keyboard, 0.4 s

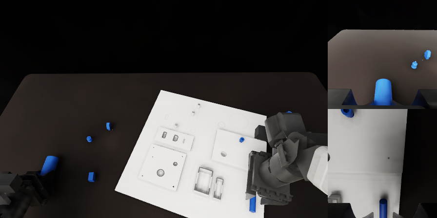R 227 527 107, 3 99 10, 95 0 -30, 34. L -330 538 172, -1 29 96, 100 0 1, 29. Camera 559, 0 80 59, 100 1 0

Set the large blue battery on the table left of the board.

R> x1 L> x29
